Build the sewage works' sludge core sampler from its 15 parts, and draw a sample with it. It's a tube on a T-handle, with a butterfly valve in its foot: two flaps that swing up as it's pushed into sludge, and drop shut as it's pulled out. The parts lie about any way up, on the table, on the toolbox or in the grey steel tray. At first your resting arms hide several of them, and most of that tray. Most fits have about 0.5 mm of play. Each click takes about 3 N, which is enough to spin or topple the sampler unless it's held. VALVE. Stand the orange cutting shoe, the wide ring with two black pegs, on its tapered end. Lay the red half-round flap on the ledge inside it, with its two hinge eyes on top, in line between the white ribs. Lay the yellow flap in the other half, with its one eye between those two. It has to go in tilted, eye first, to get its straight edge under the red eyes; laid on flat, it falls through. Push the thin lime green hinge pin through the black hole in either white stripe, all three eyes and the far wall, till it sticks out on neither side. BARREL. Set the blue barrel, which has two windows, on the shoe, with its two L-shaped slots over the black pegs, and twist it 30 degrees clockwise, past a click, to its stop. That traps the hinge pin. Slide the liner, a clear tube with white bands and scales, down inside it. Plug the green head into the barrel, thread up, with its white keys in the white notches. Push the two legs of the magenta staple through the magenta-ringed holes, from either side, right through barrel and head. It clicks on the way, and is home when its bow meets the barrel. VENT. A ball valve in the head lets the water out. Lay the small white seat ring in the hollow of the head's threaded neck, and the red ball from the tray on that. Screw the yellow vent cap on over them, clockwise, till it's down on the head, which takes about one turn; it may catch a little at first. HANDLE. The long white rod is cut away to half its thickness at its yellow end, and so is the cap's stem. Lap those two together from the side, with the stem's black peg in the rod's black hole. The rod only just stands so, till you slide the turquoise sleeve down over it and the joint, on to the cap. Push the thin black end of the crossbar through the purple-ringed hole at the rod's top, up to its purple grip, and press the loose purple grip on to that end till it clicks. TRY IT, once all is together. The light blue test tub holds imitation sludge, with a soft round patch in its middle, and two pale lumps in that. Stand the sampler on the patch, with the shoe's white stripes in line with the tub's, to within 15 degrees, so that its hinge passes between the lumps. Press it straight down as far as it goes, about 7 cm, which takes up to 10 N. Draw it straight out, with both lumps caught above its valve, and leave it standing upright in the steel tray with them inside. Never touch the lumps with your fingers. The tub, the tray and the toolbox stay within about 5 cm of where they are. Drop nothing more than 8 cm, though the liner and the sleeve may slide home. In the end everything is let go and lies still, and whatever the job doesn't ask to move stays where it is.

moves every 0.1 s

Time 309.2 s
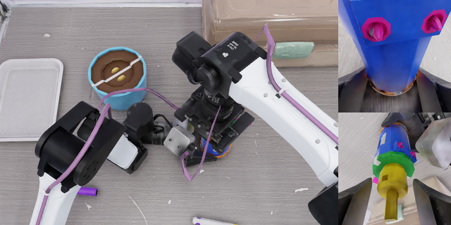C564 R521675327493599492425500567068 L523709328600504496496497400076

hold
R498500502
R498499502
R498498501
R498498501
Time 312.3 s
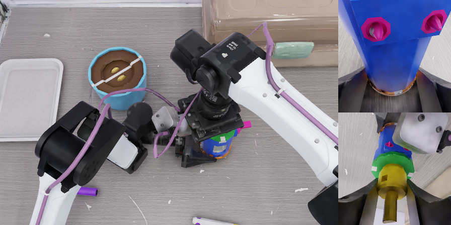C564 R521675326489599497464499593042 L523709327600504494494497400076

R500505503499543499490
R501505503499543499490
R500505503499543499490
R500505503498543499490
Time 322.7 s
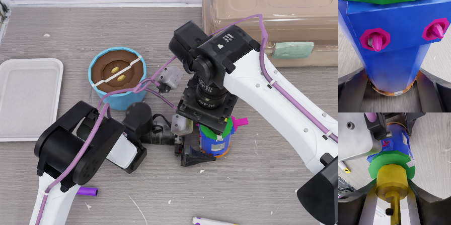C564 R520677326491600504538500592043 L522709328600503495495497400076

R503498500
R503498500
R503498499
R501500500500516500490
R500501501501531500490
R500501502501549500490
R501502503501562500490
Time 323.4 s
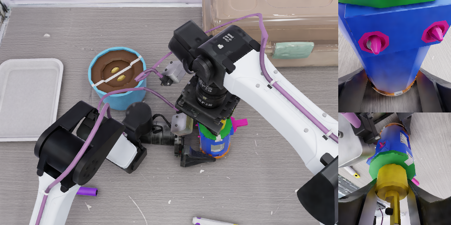C564 R519677325492599506559500581043 L522709328600503494494497400076

R502502505501569500490
R504502507501572500490
R505503508501573499490
R506503509501574499490
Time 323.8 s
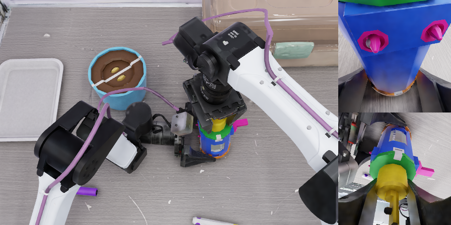C564 R517677325497599510595500533043 L522709328600503494494497400076

R507503509501575499490
R509503510501575499490
R511503509501575498490
R512503509501574497490
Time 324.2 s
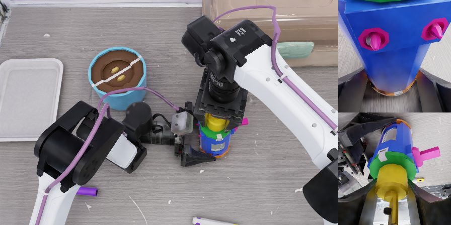C564 R516678326502600509595501469043 L522709328600503495495497400076

R514504509501574496490
R516504508500574496490
R517504507500571495490 L501501498
R519503505499569495490 L501501498
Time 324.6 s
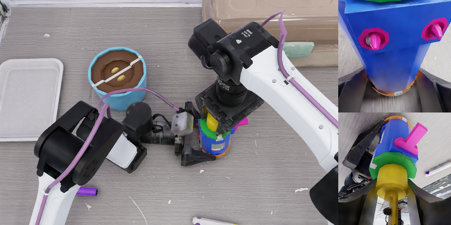C564 R515678328506600505558501418043 L523709328600503496496498400076

R520503503499553494490 L501501498
R521504501499539493490 L500501498
R520504501499524493490
R520504501499515493490 L498501499
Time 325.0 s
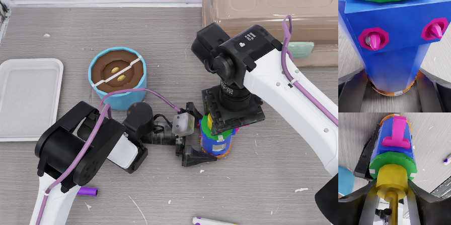C564 R516677328507600503528501404043 L523709328600503495495499400076

R520504501499510493490 L498501500
R520504501499508493490 L498501500
R520504502499507493490 L498501500
R520504502499506492490 L498501501
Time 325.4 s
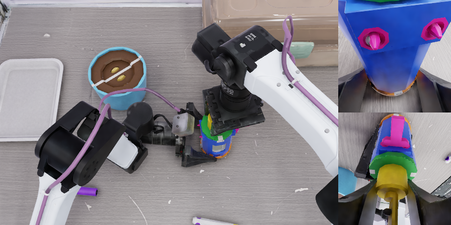C564 R516677328507600502525500403043 L523709328600503494494498400076

R519504502499506492490 L499501501
R518504501499504493490 L499501501
R516504500499503493490 L499501501
R515503501499502494490 L499501501
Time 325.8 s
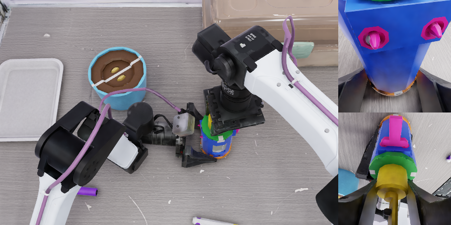C564 R516678328507600502522500402043 L523709327600503494494497400076

R514503501500501494490 L498500502
R513503501500500494490 L498500502
R512502500500500494490 L498500501
R511502500500499495490 L499500500
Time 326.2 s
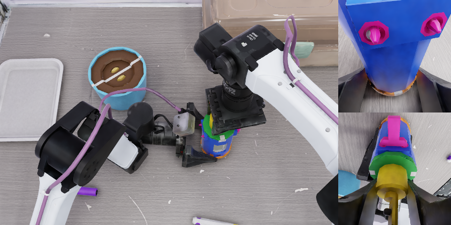C564 R517678328508600501520500402043 L523709328600504495495497400076

R510502499500499495490
R509502499500499495490
R508502499500499496490
R506502499500499497490
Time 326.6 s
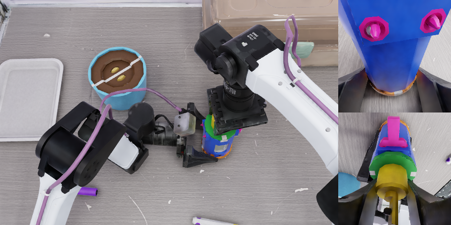C564 R518678328510600501520500402043 L524709328600504495495497400076

R505501499500499497490
R504501499
R503501499
R502501499
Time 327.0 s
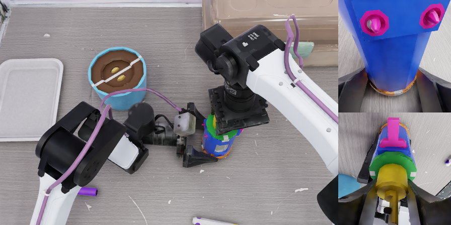C564 R519678328511599502520500402043 L524709328600504495496497400076

hold
hold
hold
hold
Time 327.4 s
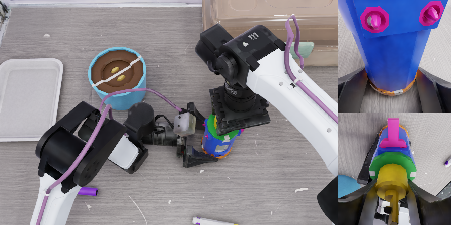C564 R520678328512599502520500402043 L524709328600504495496497400076

R499502499
R498501499
R498501500
R498501500
R498501500
R498501500499499501521
R498501500499499501521
R497501500499499501519
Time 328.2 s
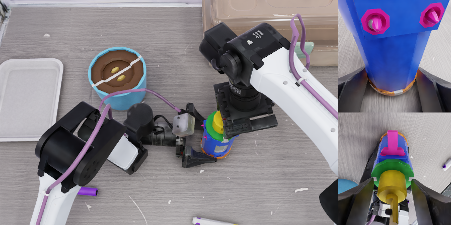C564 R524677329516599503518500402062 L523709327600503495495497400076

R487504499499498504500
R482508497498497505500
R482509497497498505500
R484509498497498505500
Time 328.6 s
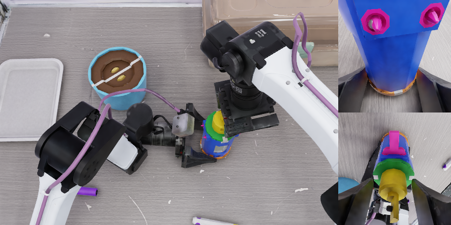C564 R522676329515599504520501402063 L523709327600503495495497400076

R488509499497499504500
R493509500498500502500
R497508500
R499507499
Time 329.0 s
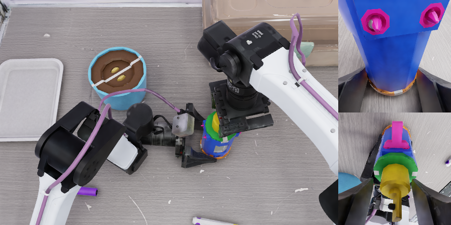C564 R520677329511599503520501402063 L523709327600503495495497400076

R501506498
R502504498
R503502498
R502501499
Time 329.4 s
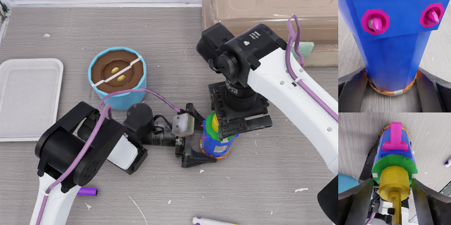C564 R520678329511599502520499402063 L523709327600503495495497400076

hold
hold
hold
hold
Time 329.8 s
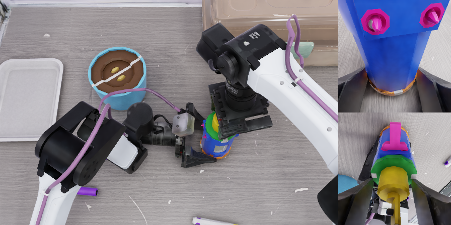C564 R520678329512599502520499402063 L523709327600503495495497400076

hold
R501499500500487500500
R501499499500473501500
R501498499500460502500
R501498501500452503500
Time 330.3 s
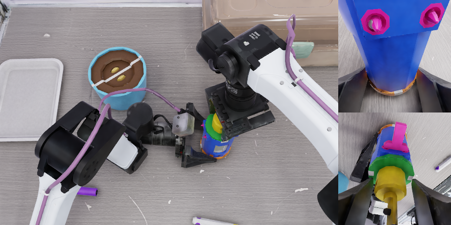C564 R520678327511599503541498409063 L523709327600503494495497400076

R502497503501450503500
R502497506501451504500
R500495508502462505500
R499495509502472505500
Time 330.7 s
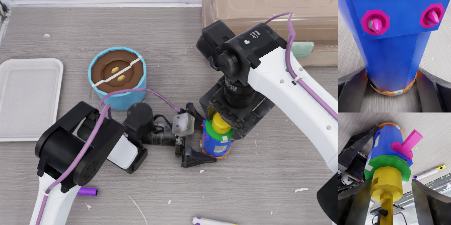C564 R521678326508600505574498433063 L523709327600503494495497400076

R498495509502483504500
R498495509502490503500
R497495509502494503500
R498495509502497503500
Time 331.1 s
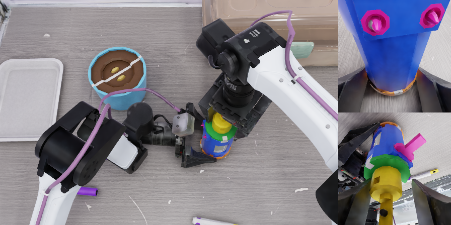C564 R521678326506600506581498441063 L523709327600503494495497400076

R498495508502498503500
R498495507502499503500
R498496505501499502466
R498498504501500502466
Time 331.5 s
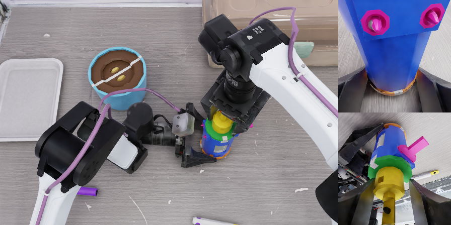C564 R520677327504600507582501443048 L523709327600503494495497400076

R499499502501500501475
R501500499500501500489
R501500499500501500489
R501500499500501500489
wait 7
R501500499500492500490
